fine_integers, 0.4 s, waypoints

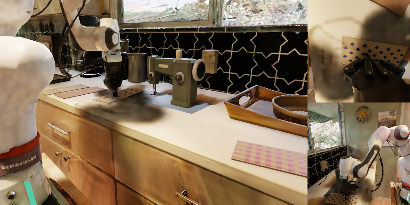R 495 330 16, 4 2 -100, 94 35 5, 0. Camera -74 -563 293, 65 70 -29, 73 -68 0
49526,33018,1650,17806,25618,687,13

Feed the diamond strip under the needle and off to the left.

42171,36480,-930,18077,25964,221,0
